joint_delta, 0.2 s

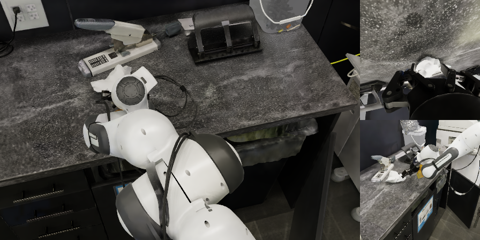R joints 15 43 -20 -97 22 176 14, 820 -74 63, 61 -15 -78, 45 88 18, 78. Camera -7 204 1036, 53 -31 -79, -51 -86 0

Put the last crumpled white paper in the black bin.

R464578522593496498493495
